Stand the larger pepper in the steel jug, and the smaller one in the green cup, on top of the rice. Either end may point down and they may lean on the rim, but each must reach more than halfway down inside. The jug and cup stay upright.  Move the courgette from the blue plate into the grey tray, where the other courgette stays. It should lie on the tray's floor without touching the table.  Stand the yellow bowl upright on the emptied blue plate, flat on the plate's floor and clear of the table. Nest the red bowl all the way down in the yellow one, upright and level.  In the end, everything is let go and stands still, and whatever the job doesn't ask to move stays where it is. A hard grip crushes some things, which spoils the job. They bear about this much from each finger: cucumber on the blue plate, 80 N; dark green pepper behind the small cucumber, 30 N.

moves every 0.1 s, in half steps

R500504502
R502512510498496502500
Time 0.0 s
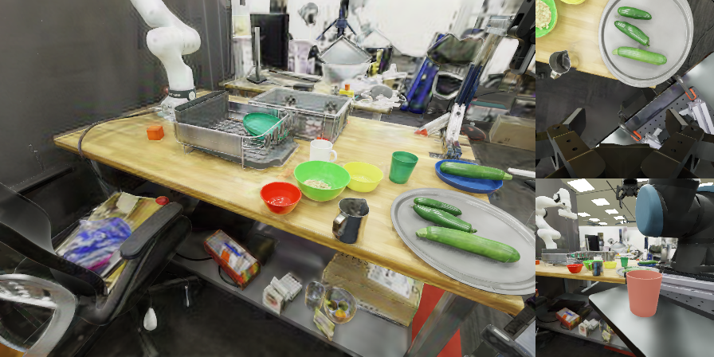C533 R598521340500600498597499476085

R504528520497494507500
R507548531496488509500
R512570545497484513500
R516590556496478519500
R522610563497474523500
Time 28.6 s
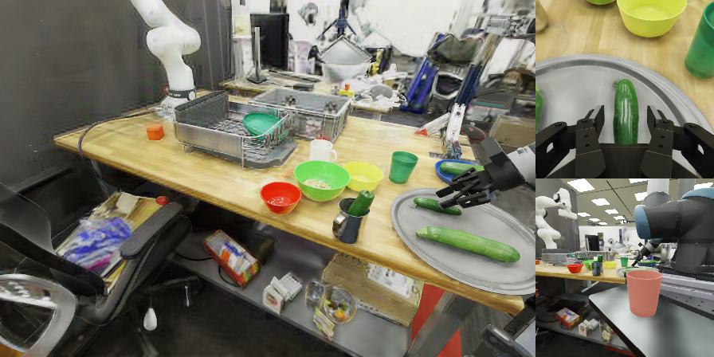C533 R617607385439575527542500591047

R497542503
R498532502
R498522502
R498512502500500500480
R498506502500500500480
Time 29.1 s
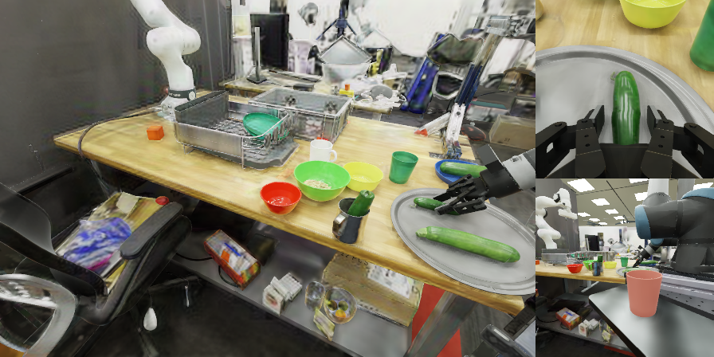C533 R617611385439575527542500591046

R498502502500500500480
hold
R498498502500498500495
hold
hold
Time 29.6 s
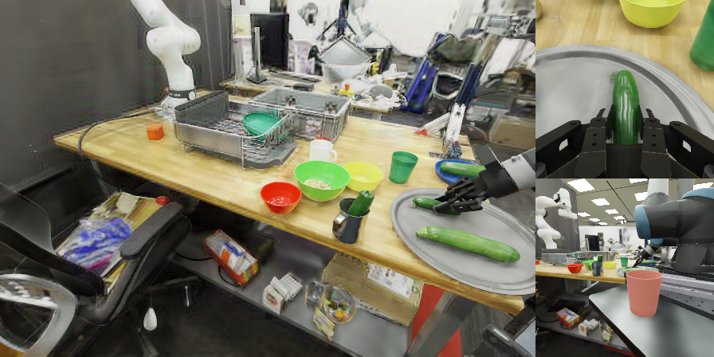C533 R617612385439575527541501591027

hold
hold
hold
hold
hold
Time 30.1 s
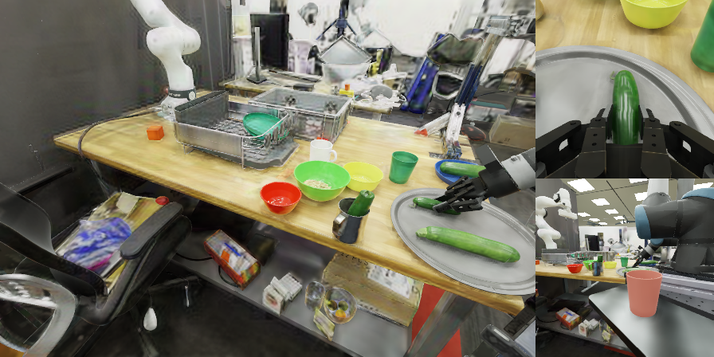C533 R617612385439574527541501591027

R502488500
R500478500
R500468500500502498500
R500462498499502496500
R500460498496502489500
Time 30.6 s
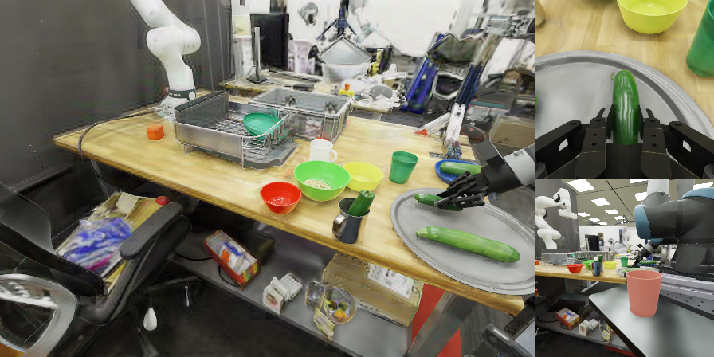C533 R617608385440575527541500591027

R500458498492500481500
R500458498488500472500
R502458498482500465500
R502458500480500457500
R502458500477500450500
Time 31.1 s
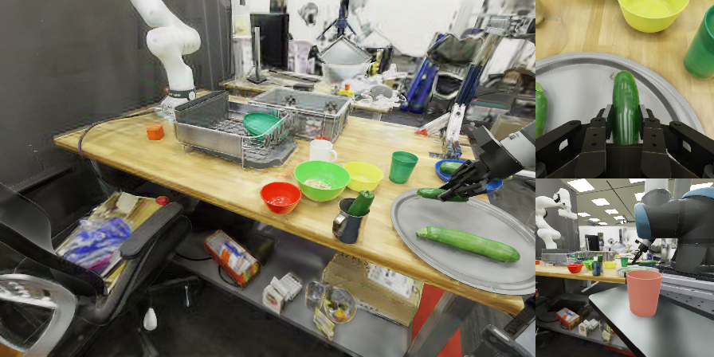C533 R617602385451585521541500591027

R502456502476500446500
R504456501475502442500
R504454501475502442500
R504454501475502440500
R504452501475500440500
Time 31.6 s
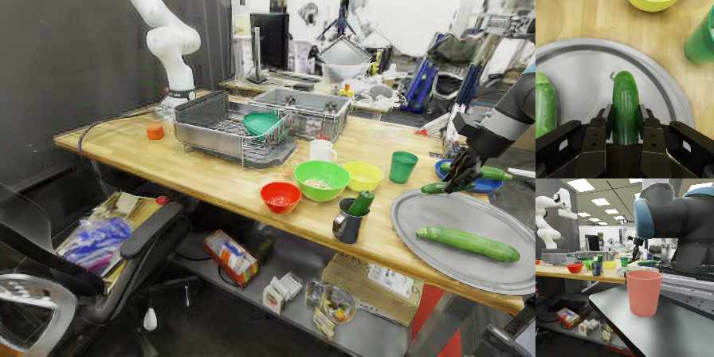C533 R618596385479597509541500591027

R504452501475500440500
R503452503473500440500
R503452503473500440500
R503452503475500440500
R503450503475500440500
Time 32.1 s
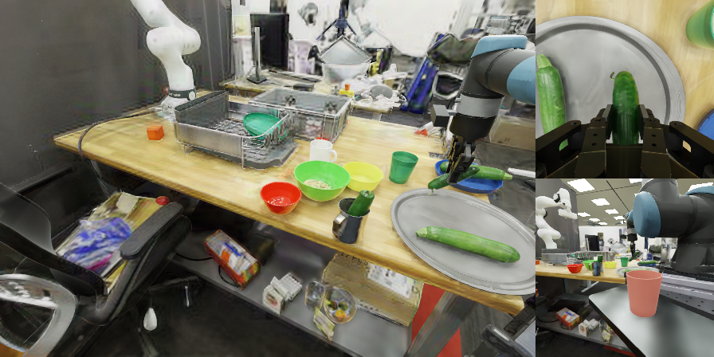C533 R618588385509599495541501591027

R504452501475500440500
R504454501473500440500
R502454502473500440500
R502456502473500440500
R502456502473500440500
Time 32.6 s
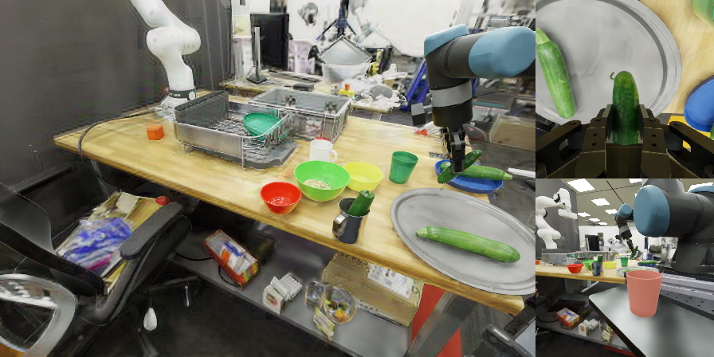C533 R619581385539590482541500591027

R502456502473500440500
R502468502480500453500
R500478502487500468500
R500490502492500481500
R500498500496500491500
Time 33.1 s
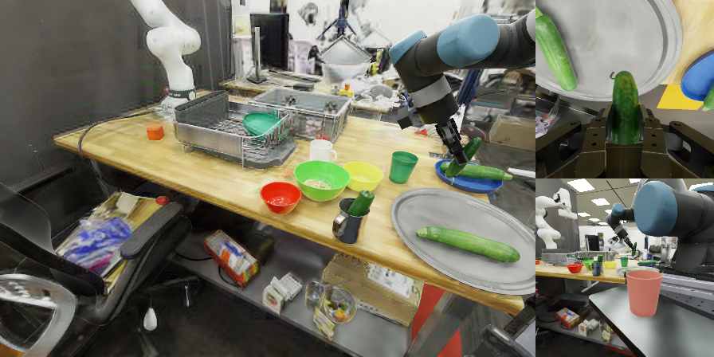C533 R619575385557578474541500591027

hold
R500506500
R500506500
R500506500
hold
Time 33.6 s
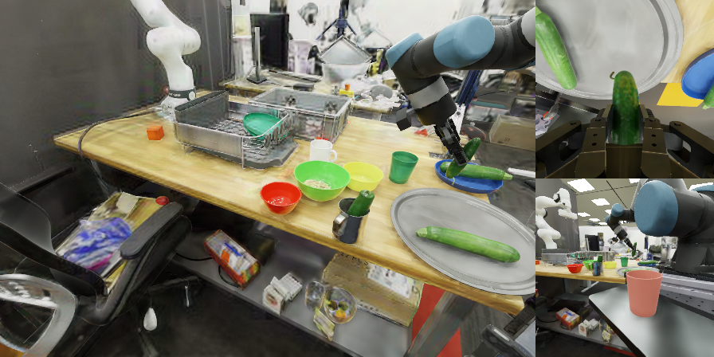C533 R619576385559576473541500591027

hold
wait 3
R496498511
R491492543
R482486586
R471480631
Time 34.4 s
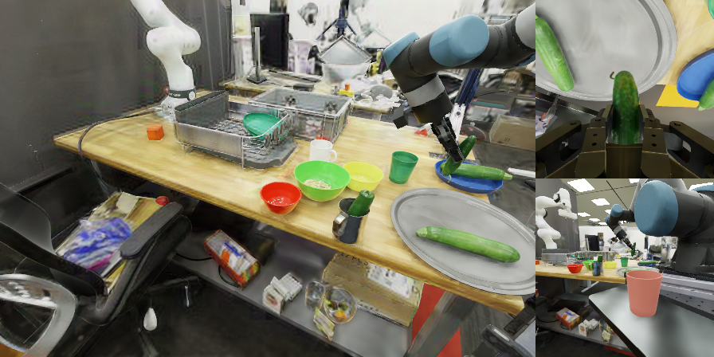C533 R618575390559577473541500591027

R460476664498500498500
R454474682
R453476678
R457480659499500496500
R465486622
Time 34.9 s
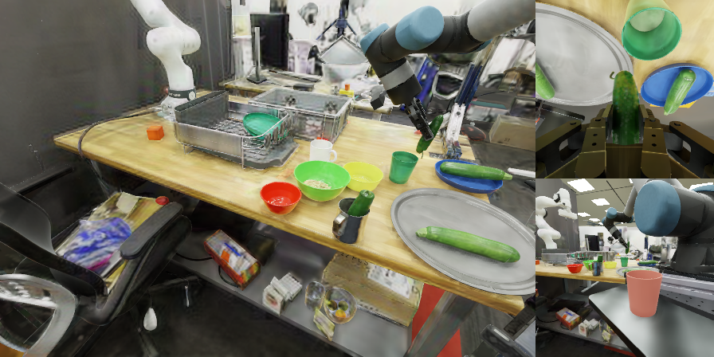C533 R612572415559576473541500591027

R476492579
R485496546
R493498522
R496498511
R499498504
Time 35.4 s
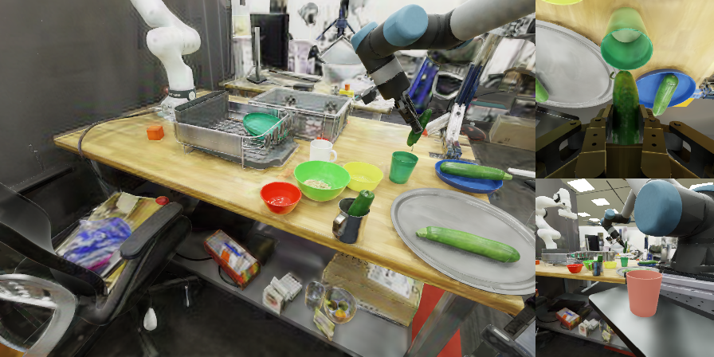C533 R610571423560576473541500591027

hold
hold
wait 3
R498512502
R497524503
R497534503
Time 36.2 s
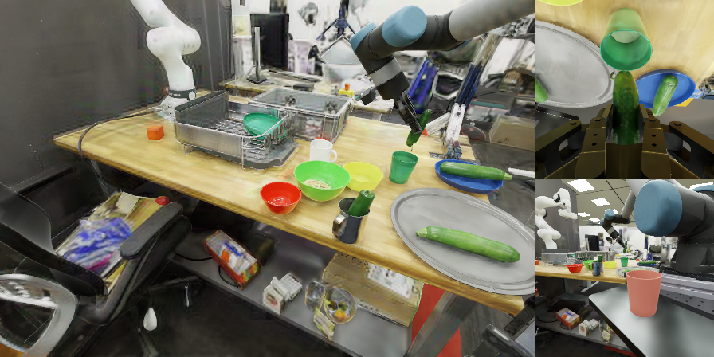C533 R610572423560575473541500591027

R497540503
R498544502
R498548500
R500550500
R500550498
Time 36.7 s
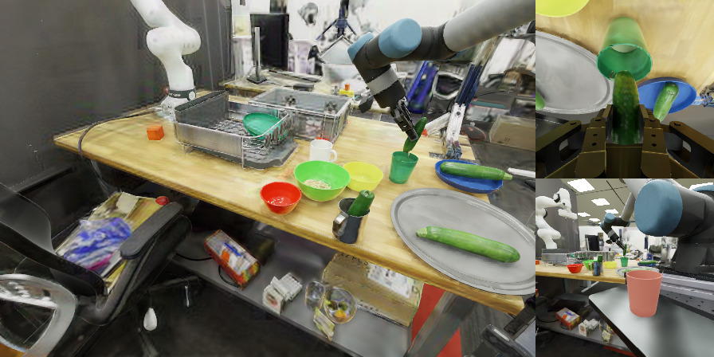C533 R609578424560575473541500591027

R500550498
R500550498
R500550498
R500550498
R500550498
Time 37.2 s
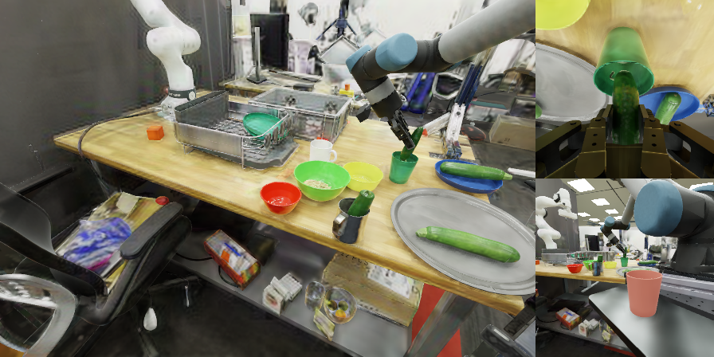C533 R609585424560575473541500591027

R500552498
R500540498
R500528498
R501518496498500500517
R501510496498500500517
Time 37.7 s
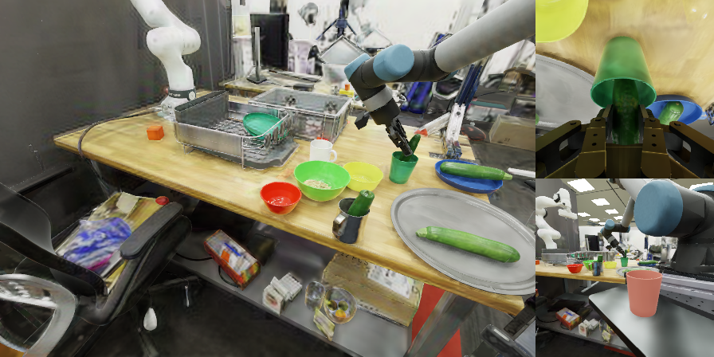C533 R609590424560575473541500591027

R501506496498500500517
R500502498500500500517
hold
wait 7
R493490504
R485482507
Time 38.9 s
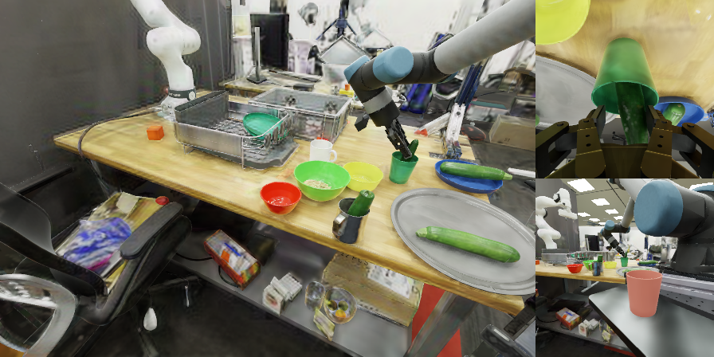C533 R609591424560575473541500591044

R476474511
R470470515
R468466515
R470466515
R472464514
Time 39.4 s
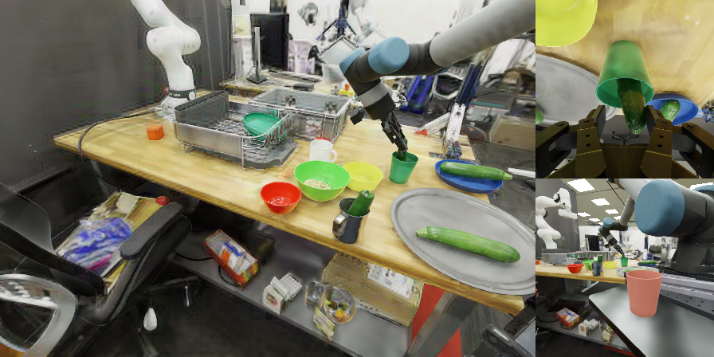C533 R605586426560575473541500591044

R476464511
R480462511
R481460508
R485458507
R487454507
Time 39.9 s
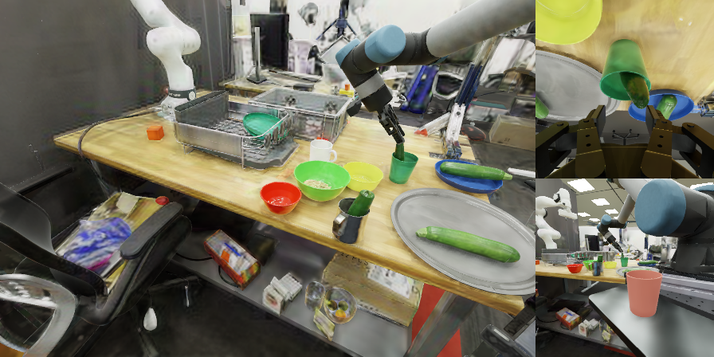C533 R602581427560575473541500591044

R491452506500500502522
R493450506498500502522
R499448504499500504522
R505448503499500504521
R511448502499500504507
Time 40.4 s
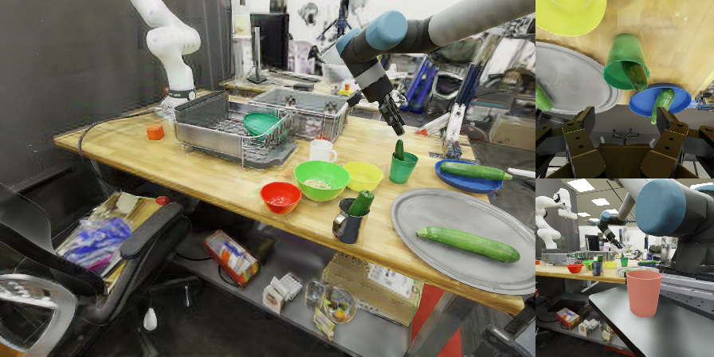C533 R601574427559575472541501591066

R518450500499500504500
R522452499499500506500
R526452498497500507500
R528454498497500507500
R528454496497500507500
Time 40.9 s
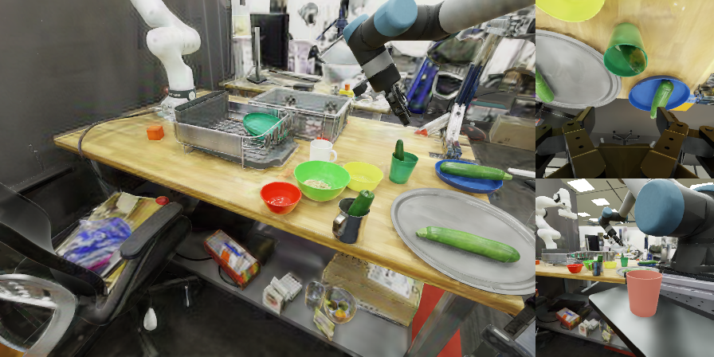C533 R604567427558577472541503591066

R530456496497500507500
R530456496497500507500
R524466497
R518476498
R512484497
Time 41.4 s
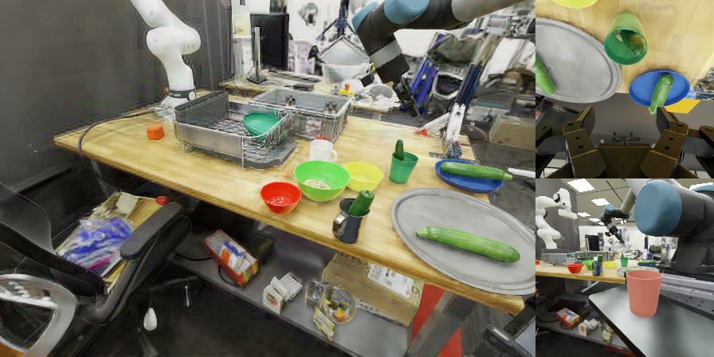C533 R607562427556578471540505591066

R508492498
R506494499
R506496499
R504498499
hold
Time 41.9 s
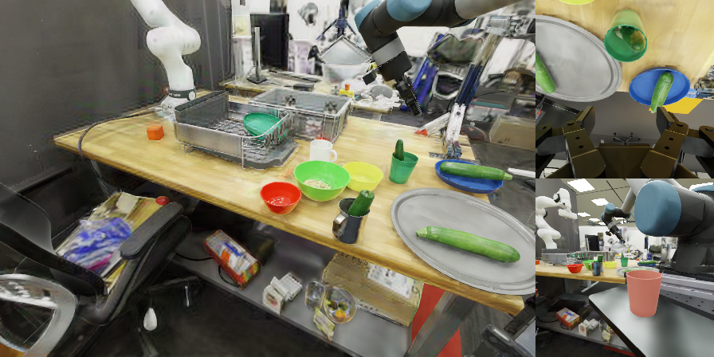C533 R608561426555578471540506591066

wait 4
R522518507
R583558525497500505500
R668610539494502510500
R753662543493502514500
R722644534492502512500
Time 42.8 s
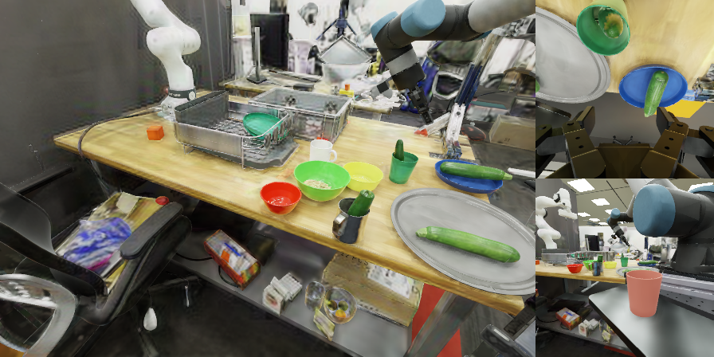C533 R624571430552580469541508591066

R668610519496500509500
R689620504494500510500
R703628491494500510500
R670608490496500509500
R650596484495502507500
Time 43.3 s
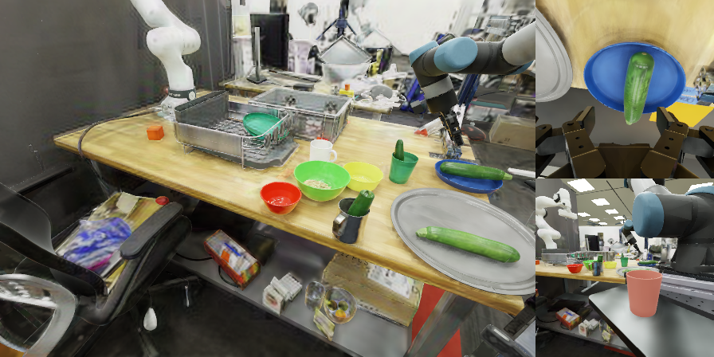C533 R653588432548582467540513591066

R597566487
R559544489
R533528493
R516518497
R507514496
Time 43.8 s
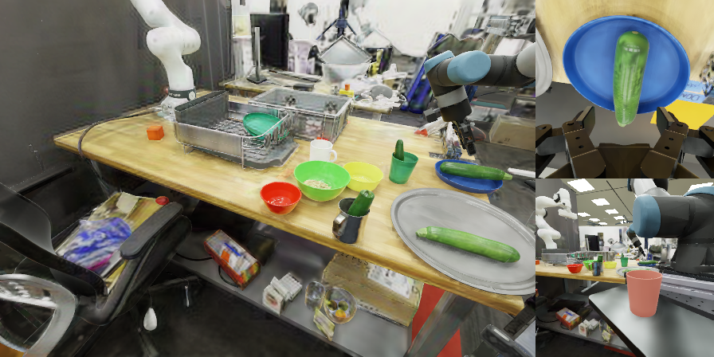C533 R662593431546582466541514590066

R503512497
R502510498
R502506500
R500504500
hold
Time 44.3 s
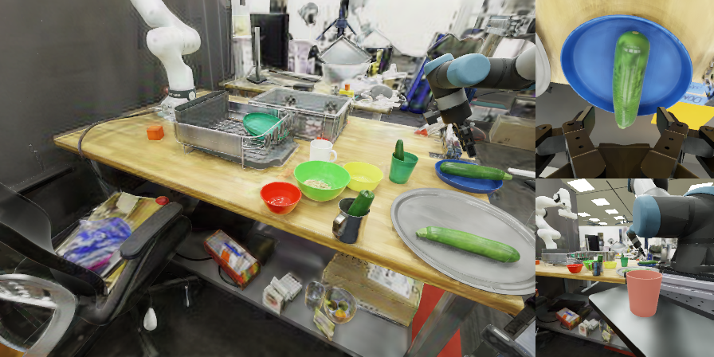C533 R663595430546582466541515590066

hold
hold
R498496502
R498496502
R498496502
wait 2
R505504495506502499500
R512512489509504496500
R517518486513506495500
R524522480515508493500
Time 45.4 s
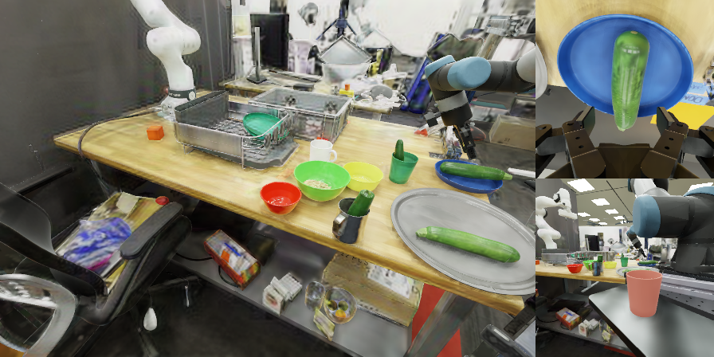C533 R664596429547582468542512590066

R526524480517508492500
R528526480517508492500
R526528480515508493500
R523530483513506493500
R517534486509506494500
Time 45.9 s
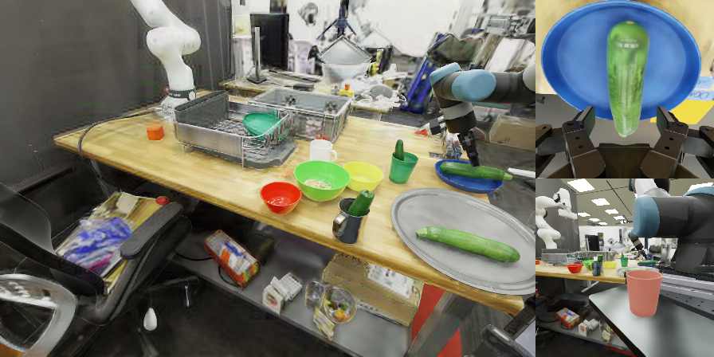C533 R667601427549583472546503589066

R514536491507504496500
R509540494
R507544494
R505548495
R505550495
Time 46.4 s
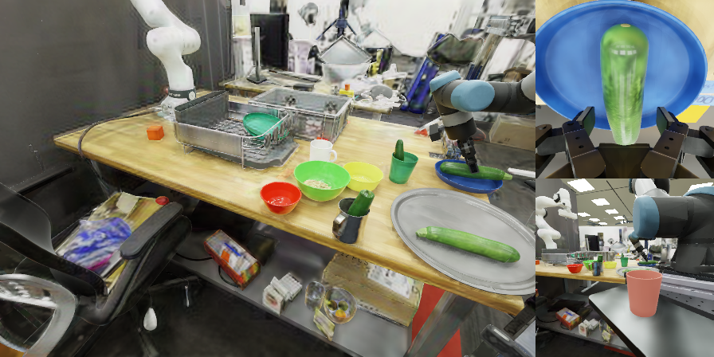C533 R668606426549583474547500588066

R503540493
R503530493
R503520493498500500460
R503512495498500500460
R503508495498500500460
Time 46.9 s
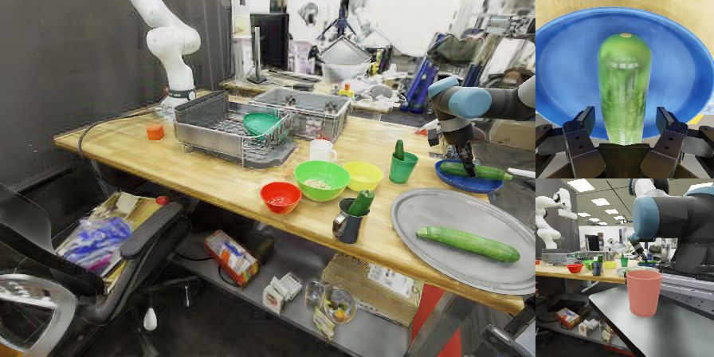C533 R668610426549583474547500588058

R503506495
R502504498500500500460
R502502498500500500460
R500502498500500500461
R500502498500500500461
